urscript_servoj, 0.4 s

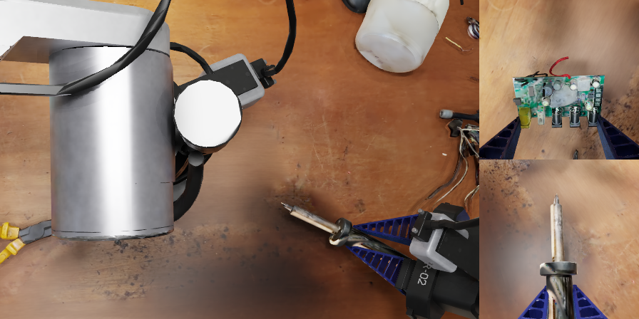R joints -22 -78 78 -135 7 23 -47, 184 -109 62, 32 64 -70, 89 -45 0, 22. L joints -67 64 -82 -130 54 63 62, 284 118 95, 17 -21 -96, -89 -46 -6, 67. Camera 156 170 689, 18 -23 -96, -6 -97 22
servoj([-0.3803, -1.3586, 1.3672, -2.3582, 0.1275, 0.3987, -0.8144]) # right
rq_move(202) # right
servoj([-1.1719, 1.1133, -1.4286, -2.2602, 0.9497, 1.1075, 1.0880]) # left
rq_move(89) # left

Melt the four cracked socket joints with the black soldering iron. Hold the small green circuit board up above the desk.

servoj([-0.3197, -1.2767, 1.3573, -2.2469, 0.1868, 0.3805, -0.8049]) # right
rq_move(255) # right
servoj([-1.2013, 0.8856, -1.4588, -1.9508, 1.1058, 1.2440, 1.2407]) # left
rq_move(120) # left
